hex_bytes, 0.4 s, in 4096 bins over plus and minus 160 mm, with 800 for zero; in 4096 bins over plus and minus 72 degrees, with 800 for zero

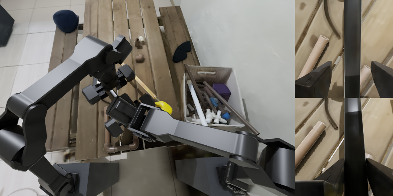R -81 544 190, -38 78 50, 78 -2 63, 17. L -137 513 260, -11 99 7, 78 4 62, 41. Camera 655, 0 91 41, 100 0 0

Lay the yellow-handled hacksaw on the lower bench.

800800800800800800FFF6F080A9918087F9801883
